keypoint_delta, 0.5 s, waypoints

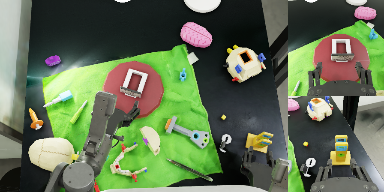R 293 847 118, 24 50 84, 96 0 -27, 40. L -59 819 250, 28 48 83, 95 -1 -31, 72. Camera 891, 0 95 31, 100 0 0

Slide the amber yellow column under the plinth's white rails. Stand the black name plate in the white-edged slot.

R500500500504500499496500501 L517507503495504501494501498
